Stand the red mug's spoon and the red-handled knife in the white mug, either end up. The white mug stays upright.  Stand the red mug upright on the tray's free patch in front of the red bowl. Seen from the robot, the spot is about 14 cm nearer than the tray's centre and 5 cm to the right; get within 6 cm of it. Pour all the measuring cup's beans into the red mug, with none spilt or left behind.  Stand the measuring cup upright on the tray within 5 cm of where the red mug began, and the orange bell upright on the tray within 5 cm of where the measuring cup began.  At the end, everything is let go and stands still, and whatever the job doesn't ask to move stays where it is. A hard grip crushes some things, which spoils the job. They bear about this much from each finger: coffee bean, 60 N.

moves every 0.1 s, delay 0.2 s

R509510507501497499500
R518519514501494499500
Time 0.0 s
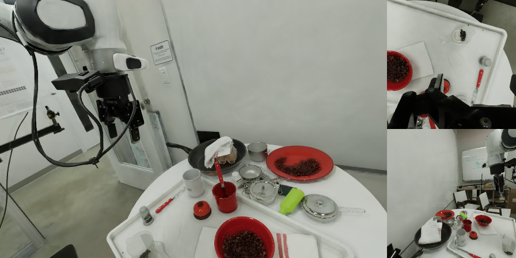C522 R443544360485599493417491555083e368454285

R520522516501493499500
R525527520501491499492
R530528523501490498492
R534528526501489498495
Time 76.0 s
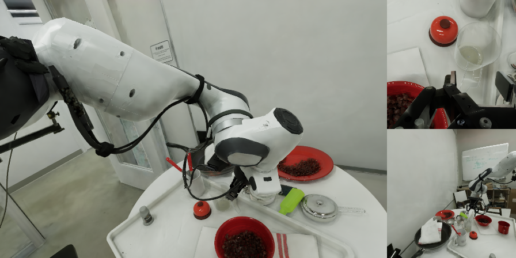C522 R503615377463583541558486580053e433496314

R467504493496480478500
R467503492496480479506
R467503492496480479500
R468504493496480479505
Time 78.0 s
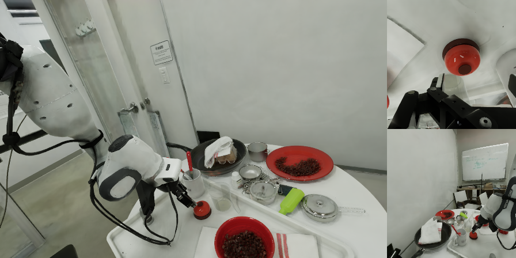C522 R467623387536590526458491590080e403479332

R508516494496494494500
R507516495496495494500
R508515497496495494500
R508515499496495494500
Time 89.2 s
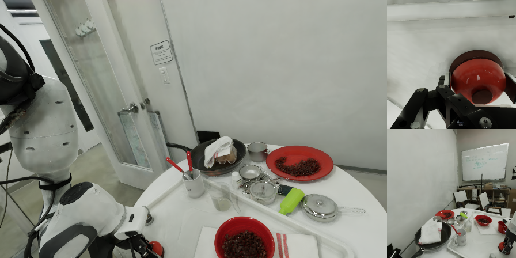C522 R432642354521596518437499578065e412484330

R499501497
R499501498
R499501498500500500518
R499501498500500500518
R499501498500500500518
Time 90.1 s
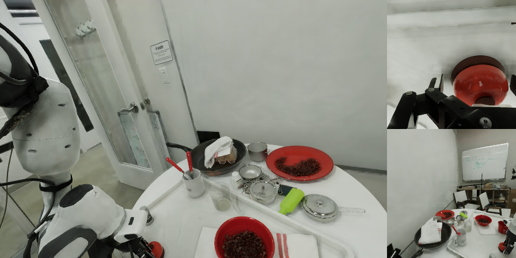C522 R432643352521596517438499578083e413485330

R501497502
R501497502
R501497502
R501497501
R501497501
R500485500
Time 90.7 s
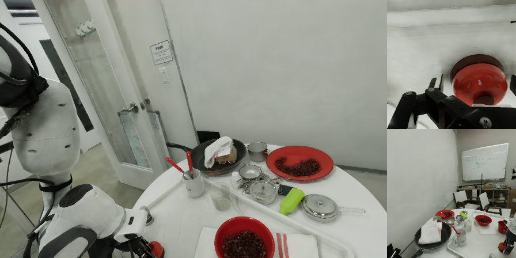C522 R432643353521596518438499578083e413484330

R499473500
R498456498
R496442496
R495433495
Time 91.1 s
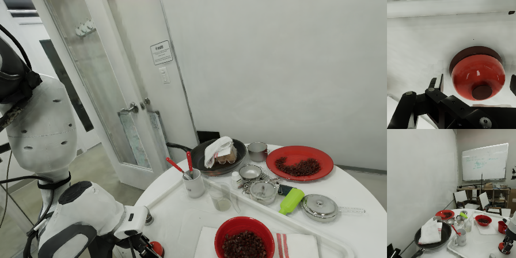C522 R433639354522596519437499578083e410481328

R494428493
R493426493
R492427492
R491446494
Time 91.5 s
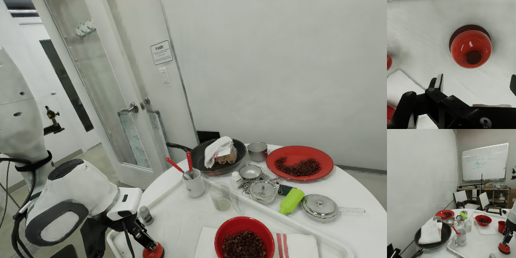C522 R434625355521596519438498578083e399468318

R491467495
R495486491
R498498489497500500500
R499502491497500501500
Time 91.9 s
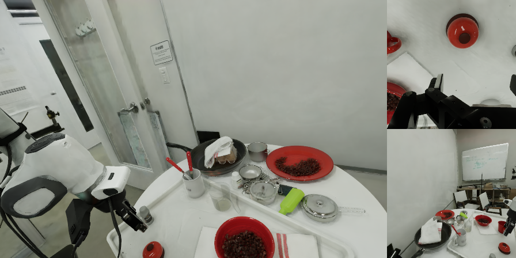C522 R433607356522595520438497578083e379456302

R498503495e504500499
R498501498e505500498
Re504500498
Re503500499
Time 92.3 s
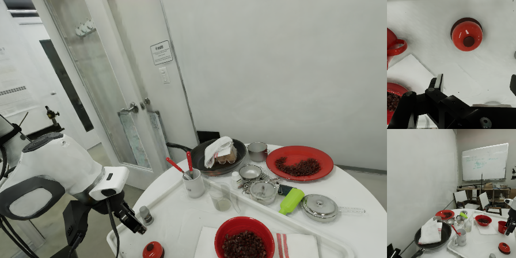C522 R433607353521596519437499578083e376456300

Re503500501
Re503501502
Re505501503
Re506501503
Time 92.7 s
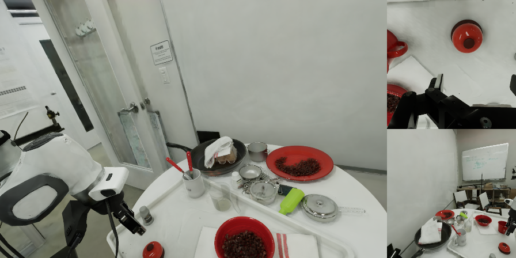C522 R432607353521596518438499578083e376456300

Re507501504
Re507502504
Re507502504
Re507502504
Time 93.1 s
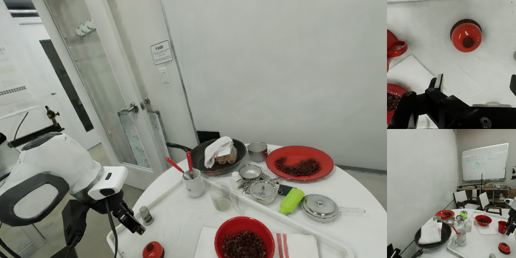C522 R432607353521596518438499578083e376456299

Re507502504
Re507502505
Re506502505
Re506502505
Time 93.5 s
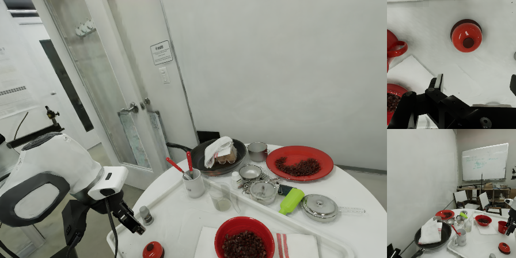C522 R432607353521596518438499578083e376456299

Re506502505
Re506502505
Re506502505
Re506502505
Re506502505
R499501502e506502505
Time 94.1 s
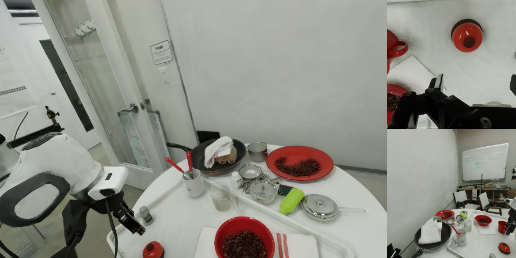C522 R432607353521596518438499579083e376456299

R499501502e506502505
R499501502e507502505
R499501502e507502505
R499501502e507502505
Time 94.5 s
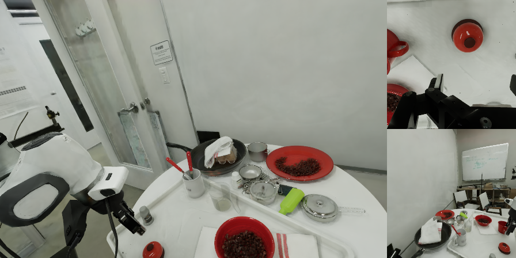C522 R432607353521596518438499578083e376456299

Re507502504
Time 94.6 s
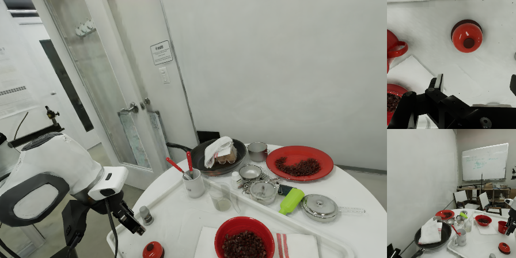C522 R432607353521596518438499578083e376456299

done
